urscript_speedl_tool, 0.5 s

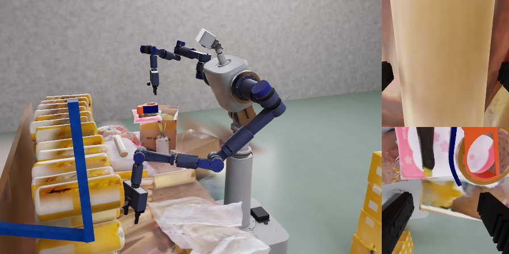R -245 561 2234, 0 100 0, -21 0 98, 50. L -271 904 1291, -16 98 -13, -64 0 77, 82. Base. Head -11 60. Camera 975, 0 34 94, 100 0 0

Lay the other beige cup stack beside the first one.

speedl(in_tool([0.000, 0.000, 0.000, 0.00, 0.00, 0.00]), a=5) # right
rq_move(100) # right
speedl(in_tool([-0.004, -0.003, 0.055, 0.01, -0.01, -0.01]), a=5) # left
rq_move(122) # left
set_base([0.000, 0.000, 0.000])
set_head([0.00, 0.00])
